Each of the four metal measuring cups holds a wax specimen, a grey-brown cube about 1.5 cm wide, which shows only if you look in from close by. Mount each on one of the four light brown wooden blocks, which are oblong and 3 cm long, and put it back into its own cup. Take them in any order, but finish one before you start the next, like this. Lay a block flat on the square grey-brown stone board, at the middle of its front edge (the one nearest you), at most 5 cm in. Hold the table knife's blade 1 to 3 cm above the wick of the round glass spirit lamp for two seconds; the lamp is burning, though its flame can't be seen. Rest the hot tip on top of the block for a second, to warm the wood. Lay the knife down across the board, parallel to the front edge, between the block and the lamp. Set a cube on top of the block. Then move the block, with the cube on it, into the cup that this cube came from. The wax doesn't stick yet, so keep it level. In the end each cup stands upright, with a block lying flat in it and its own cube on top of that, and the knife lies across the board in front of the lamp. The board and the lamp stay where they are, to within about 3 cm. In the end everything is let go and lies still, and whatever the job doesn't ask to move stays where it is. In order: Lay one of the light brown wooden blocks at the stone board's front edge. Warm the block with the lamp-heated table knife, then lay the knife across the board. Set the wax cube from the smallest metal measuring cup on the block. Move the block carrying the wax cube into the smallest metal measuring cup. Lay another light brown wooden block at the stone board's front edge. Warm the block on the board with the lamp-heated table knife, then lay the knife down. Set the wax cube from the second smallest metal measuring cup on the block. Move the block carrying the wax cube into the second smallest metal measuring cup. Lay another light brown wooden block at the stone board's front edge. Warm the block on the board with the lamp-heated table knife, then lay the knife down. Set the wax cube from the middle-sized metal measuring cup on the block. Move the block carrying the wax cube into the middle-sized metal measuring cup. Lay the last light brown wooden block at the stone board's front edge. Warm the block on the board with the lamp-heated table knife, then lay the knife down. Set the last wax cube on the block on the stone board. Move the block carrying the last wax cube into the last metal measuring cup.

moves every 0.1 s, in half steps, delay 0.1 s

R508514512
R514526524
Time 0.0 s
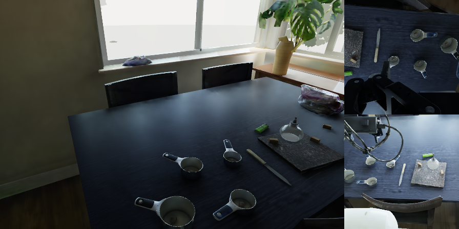C527 R587505338481598507417488445088e660438230

R524544543500500497490
R534558559500500497490
R539566569499500494482
R541570573501500493490
R541570573501498493481
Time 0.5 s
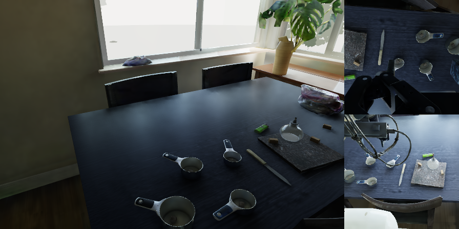C527 R591515345482598505417488446067e656434235

R541568573502498494489
R542568571502498494480
R542568571502498494489
R542568571501498493484
R542568571501498493494
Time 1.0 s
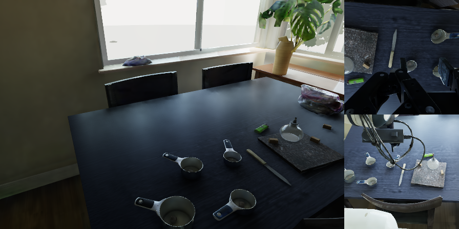C527 R598527356484599504416489447046e650429246

R542566574501498493494
R543564577501498493500
R543564580501498493500
R543564580501498493500
R543564580501498493500
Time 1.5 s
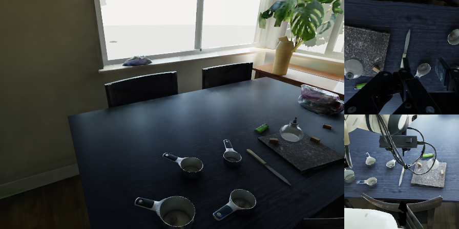C527 R604540367486599504416490447040e644425261

R542564581501498493500
R540566580501498493500
R539566582499498494500
R537566580
R536566582500498497500
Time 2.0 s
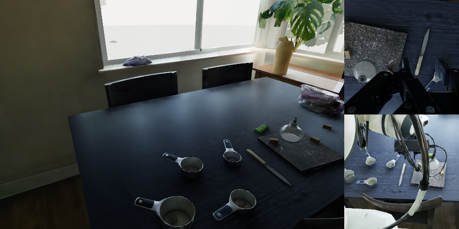C527 R611551377490599503416493447040e638424275

R536568582501500496500
R536568582
R537568580499500494500
R537568580
R539568582
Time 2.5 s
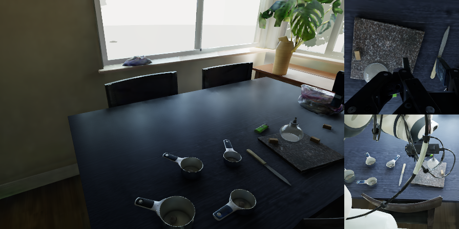C527 R618564389493600502415495447040e630428294

R538568583501498496500
R539570582
R538570583501498496500
R536570582501500496500
R533570582
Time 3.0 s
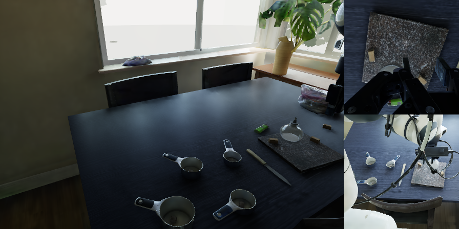C527 R625575399495600500415496447040e624435308

R530570582501500496500
R530572582
R530572582
R529570581501498498500
R522552565
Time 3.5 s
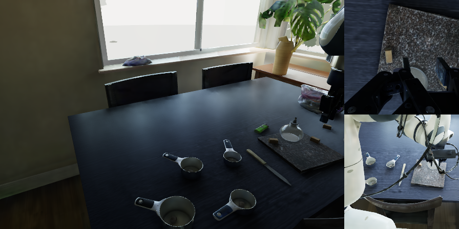C527 R632589411498600499415498448040e622446323

R518546559
R513540553
R512536549503500500500
R510532545
R503522534
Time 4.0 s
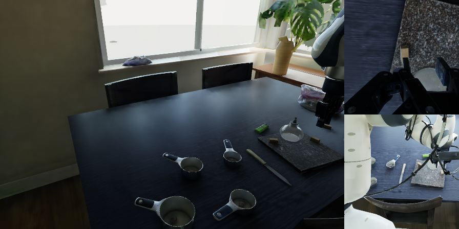C527 R636596418500600499415500448040e621453331

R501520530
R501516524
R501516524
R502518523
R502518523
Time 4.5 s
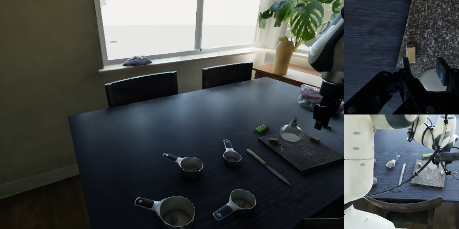C527 R637600420501600499415500448040e621457333

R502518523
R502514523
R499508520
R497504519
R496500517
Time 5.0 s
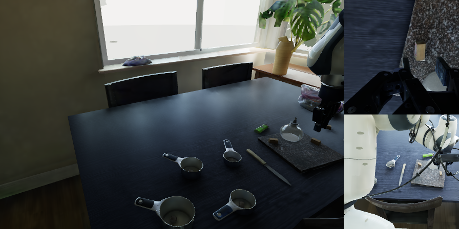C527 R637602421501600498415500448040e622459335

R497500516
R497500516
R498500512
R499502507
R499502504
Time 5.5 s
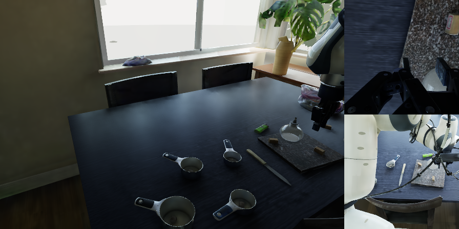C527 R637602423500600500415500448040e622460335

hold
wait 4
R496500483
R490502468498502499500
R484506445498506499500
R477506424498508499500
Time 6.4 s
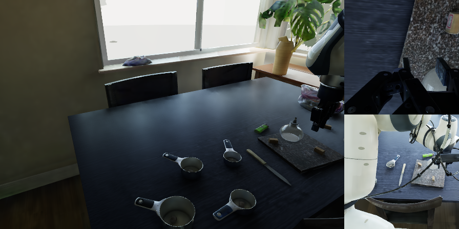C527 R636604422500600500415500448040e622460335

R470504410498510499500
R468498404500512500500
R475490424500510500500
R481500438500510500500
R488510451500510500500
